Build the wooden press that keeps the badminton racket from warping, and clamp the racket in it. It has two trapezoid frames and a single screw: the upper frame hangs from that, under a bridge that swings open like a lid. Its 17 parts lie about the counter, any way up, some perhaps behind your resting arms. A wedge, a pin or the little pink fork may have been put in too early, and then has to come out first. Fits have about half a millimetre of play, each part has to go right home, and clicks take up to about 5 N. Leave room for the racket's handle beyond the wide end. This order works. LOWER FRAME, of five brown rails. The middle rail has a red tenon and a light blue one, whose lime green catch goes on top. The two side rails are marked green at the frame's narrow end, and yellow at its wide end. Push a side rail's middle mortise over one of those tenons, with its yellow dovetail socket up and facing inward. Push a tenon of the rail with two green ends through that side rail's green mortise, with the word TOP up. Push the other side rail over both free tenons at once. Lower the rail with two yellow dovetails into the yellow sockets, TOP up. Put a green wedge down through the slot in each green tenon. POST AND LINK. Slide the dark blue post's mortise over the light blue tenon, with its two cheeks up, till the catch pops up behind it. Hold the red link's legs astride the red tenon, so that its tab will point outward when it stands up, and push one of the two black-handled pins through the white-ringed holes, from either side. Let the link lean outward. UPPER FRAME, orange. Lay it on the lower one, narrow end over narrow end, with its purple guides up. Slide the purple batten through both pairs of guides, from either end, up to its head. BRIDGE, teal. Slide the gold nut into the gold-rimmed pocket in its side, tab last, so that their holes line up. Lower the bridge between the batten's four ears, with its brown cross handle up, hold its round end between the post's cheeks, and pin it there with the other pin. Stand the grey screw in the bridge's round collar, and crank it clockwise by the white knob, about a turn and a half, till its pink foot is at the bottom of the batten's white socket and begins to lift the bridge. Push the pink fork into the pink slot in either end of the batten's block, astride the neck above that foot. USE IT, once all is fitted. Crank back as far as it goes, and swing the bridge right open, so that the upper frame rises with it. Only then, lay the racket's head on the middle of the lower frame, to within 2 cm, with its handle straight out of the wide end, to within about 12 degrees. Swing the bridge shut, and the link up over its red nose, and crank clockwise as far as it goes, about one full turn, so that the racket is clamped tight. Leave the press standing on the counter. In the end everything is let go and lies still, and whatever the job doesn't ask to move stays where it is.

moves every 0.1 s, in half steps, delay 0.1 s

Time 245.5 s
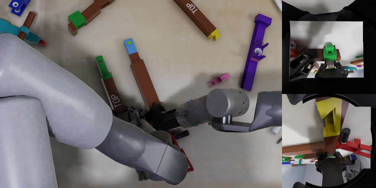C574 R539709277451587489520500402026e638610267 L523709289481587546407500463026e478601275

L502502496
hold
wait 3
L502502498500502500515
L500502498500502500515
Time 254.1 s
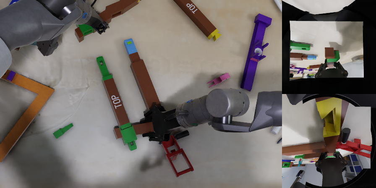C574 R539709277451587489520500402026e638610267 L511700346538587531438499578026e451602264

L530506459500516498490
L523504469500512498490
L514512482500508500490
L509516493
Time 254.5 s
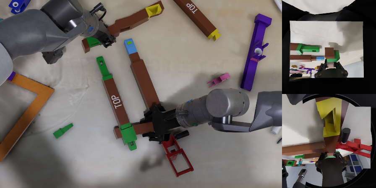C574 R539709277451587489520500402026e638610267 L516702338541587526446500584026e450602263

L505520493e498520498
L502516498e496518498
L504512500
L504512500
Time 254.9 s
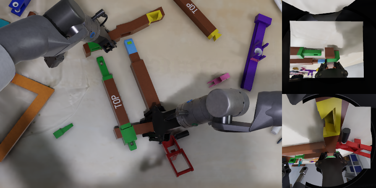C574 R539709277451587489520500402026e638610267 L517706337541587526447500585026e450605264

L504512500
L504510500
L502504502
hold
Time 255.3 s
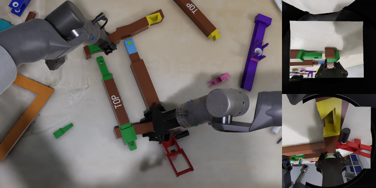C574 R539709277451587489520500402026e638610267 L517708336542587526447500585026e450606264

L502498504
L502498504
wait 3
L504502496500500500506
L507506491
L510506485
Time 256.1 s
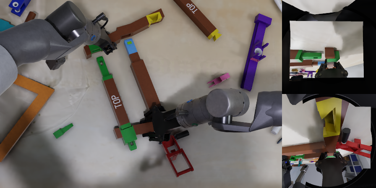C574 R539709277451587489520500402026e638610267 L517708336541587527447499585026e450606264

L508504485
L506502483
L506502483
L506502481
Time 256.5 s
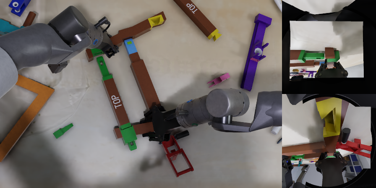C574 R539709277451587489520500402026e638610267 L519708335541587527447499585026e449606263

L506502481
L508502481
L508502479
L509502473
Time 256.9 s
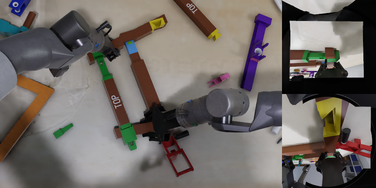C574 R539709277451586489520500402026e638610267 L520709332541587527447499585026e448606263

L511502469
L514502464
L514502462
L512502464
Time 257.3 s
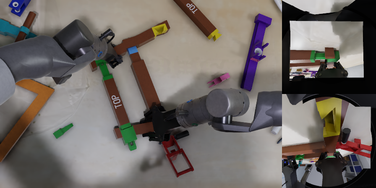C574 R539709277451586489520500402026e638610267 L521709327541587527447499585026e447606261

L512502464
L511502467
L511502469
L507502475
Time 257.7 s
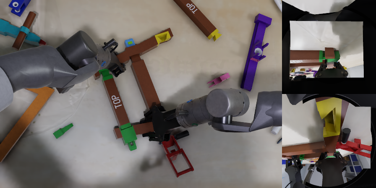C574 R539709277451586489520500402026e638610267 L523709322542587527447499585026e445606260

L504502483
L504502483
L504502483
L506502479
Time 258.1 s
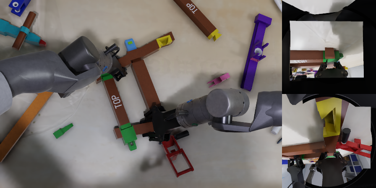C574 R539709277451586489520500402026e638610267 L524709320542587527447499585026e444606259

L506502479
L504502485
L505502487
L505502487
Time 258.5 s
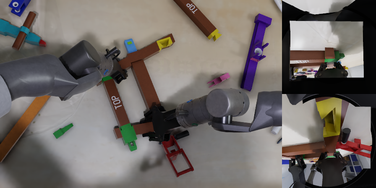C574 R539709277451586489520500402026e638610267 L524709318541587528447498585026e444606259

L507502487
L507502487
L507502487
L505502489
L505502489
L505502489
L505502489
L505502489
L507502489
L507502489
L505502489
L505502489
R500500500500502500514 L503500494500502498515
R500500500500502500510 L500500500500500500515
R500500500500500500507 L498500502500500500511
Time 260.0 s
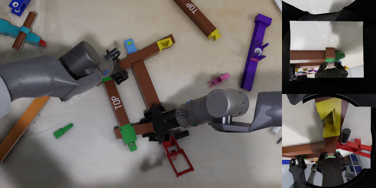C574 R539709277451587490520500402031e638610267 L525708317542587527447499585034e443606259

L495500507
R508472501 L490472503
R514444502 L484446500
R524434532502510500500 L484436500
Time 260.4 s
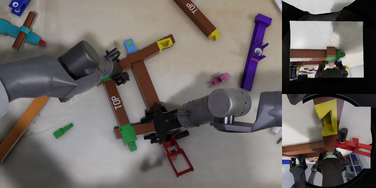C574 R540706276451587489520499402035e639609267 L524706316542587526447500585040e442604258

R532440557502518502500 L486440501
R534464571502522502500 L490464503
R528486573502522500500 L494484505
R526498574500524500500 L496498504
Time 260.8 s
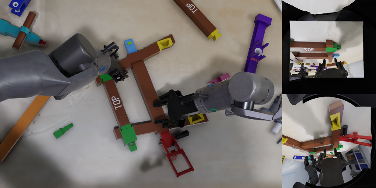C574 R546697287450586496509500400035e645604263 L522697316542587527447499585040e439600254

R518498552500518500500 L496500504
R522500552500518500500 L496500504
R523500560500520500500 L496500504
R528500573502524500500 L496500504
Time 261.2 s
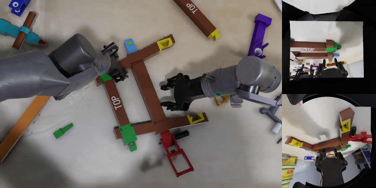C574 R550697298450586502495499400035e646604263 L522696316542587527447500585040e439600254

R517500550500516500500 L496500504
R519500550500518500505 L496500504
R523500560500522500505
R528498571500524500500
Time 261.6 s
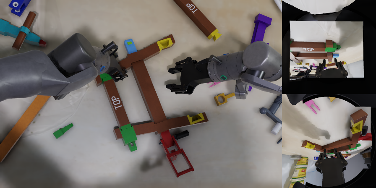C574 R554697310451587509481500402037e646605263 L522696316542587527447499585040e439600254

R517498550500516500500
R517500550502516500500
R521500560500520500500
R528500571500524500500
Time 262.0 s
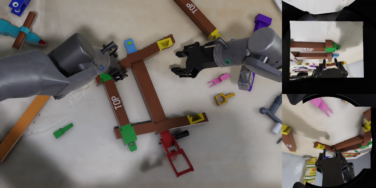C574 R559697321452587516468500405039e645606263 L522696316542587527447499585040e439600254

R517498550500516500500
R517500548500516500500
R520500558500520500500
R528500571502524500500
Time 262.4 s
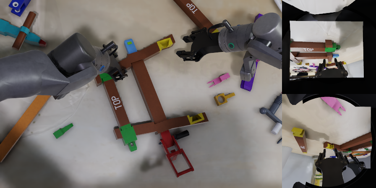C574 R563697333455587522456500410039e643607265 L522696316542587527447499585040e439600254

R517500548500516500500
R517500548500516500505
R521500560500520500505e479520510
R525500568500524500500
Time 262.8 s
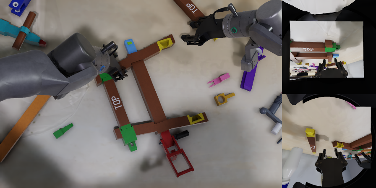C574 R568697344459587528444500417042e639609267 L522696316542587527447499585040e439600254

R517500548500518500500
R514500541500514500500
R512500539500512500500
R512500535500512500500
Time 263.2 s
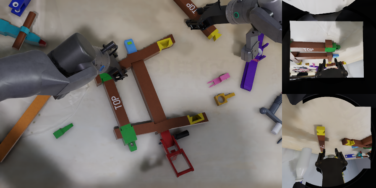C574 R572697355463587533434500425044e635612269 L522696316542587527447499585040e439600254

R509500525500510502500
R508500521500508500500
R506500519500506500500
R502498516
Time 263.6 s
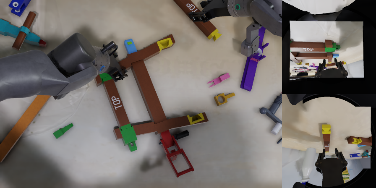C574 R574697360465587535430500429044e632613270 L522696316542587527447499585040e439600254

R503500512500504502500
R503500512500506500500
R503500512
R501498512500504500500
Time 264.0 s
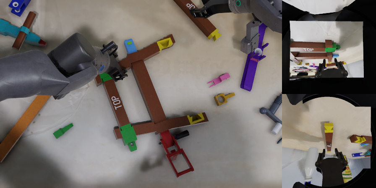C574 R575697362466587536427500431044e630613271 L522696316542587527447499585040e439600254

R501500508
hold
hold
hold
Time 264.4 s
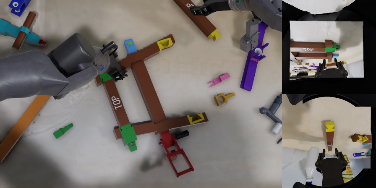C574 R575697364466587537426500432044e629614271 L522696316542587527447499585040e439600254

hold
R496518502
R493534507
R492540505
R496524502
R498520502
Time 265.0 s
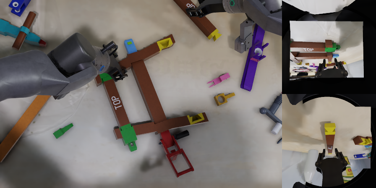C574 R574702365466587537426500433044e626617272 L522696316542587527447499585040e439600254

R496520502
R496522500
R498516500
R498514502
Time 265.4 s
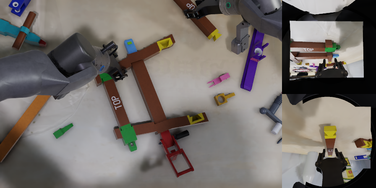C574 R573705365466587537426500433044e623619272 L522696316542587527447499585040e439600254

R498514502
R498514500
R498514500
R498510500500500500470
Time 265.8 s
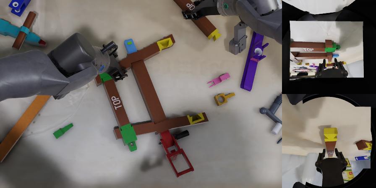C574 R573708366466587537426500433044e621620272 L522696316542587527447499585040e439600254

R500504500500500500470
R500500500500498500480
R500500500500498500488
R500500500500500500488
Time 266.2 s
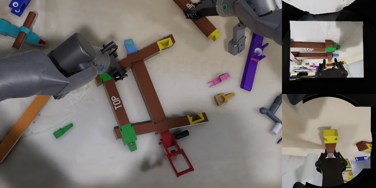C574 R573709366466587537426500432026e621621272 L522696316542587527447499585040e439600254

R500500500500500500488
hold
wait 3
R499464494
R499426486500502500490
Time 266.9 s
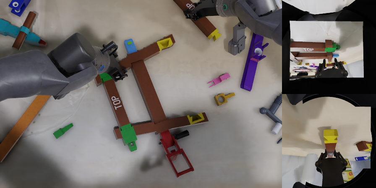C574 R573708365466587536426500432026e622620272 L522696316542587527447499585040e439600254

R493430469504508502490
R484458445504512502490
R481484434500508502490
R481488434500508504490
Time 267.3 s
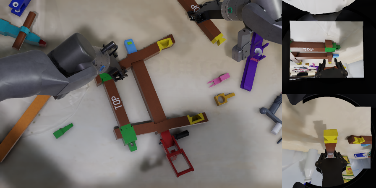C574 R572698358469586540422501437026e634616269 L522696316542587527447499585040e439600254

R485490431502512504490
R482492427500512502490
R480492428500510502490
R482490427502512502490
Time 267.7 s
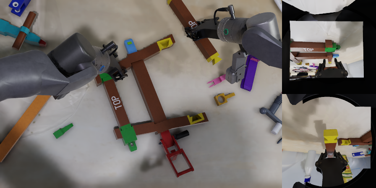C574 R569697344472586543417500445026e643618263 L522696316542587527447499585040e439600254

R484490429502512502490
R482490427502510504490
R482490429502512504490e522526476
R484492429500512502490e516526478
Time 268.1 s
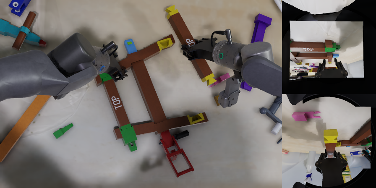C574 R566695330475585547412501453026e648621259 L522696316542587527447499585040e439600254

R483494431500510502490
R486496441502508502490
R489496451500508502490
R492498461500506500490
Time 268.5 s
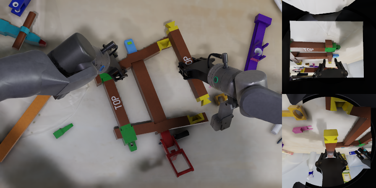C574 R564694318478584550409500459026e650625255 L522696316542587527447499585040e439600254

R493496475500504500490
R496506484
R497514492
R497516492
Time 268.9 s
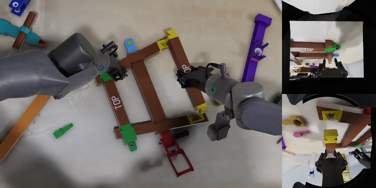C574 R563694314479584550408500462026e651626255 L522696316542587527447499585040e439600254

R497514494500502500490
R500512496
R500514496
R500514496
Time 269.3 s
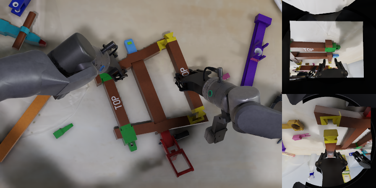C574 R563697312480584550407500463026e650628254 L522696316542587527447499585040e439600254

R498510496
R500504498
hold
hold
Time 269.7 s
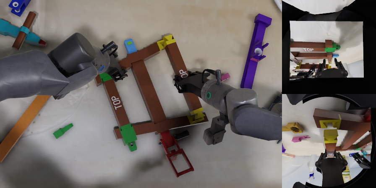C574 R562699312480584550407500463026e650629254 L522696316542587527447499585040e439600254

hold
R500508500
R502516500
R504516496
R503508494
R502508496
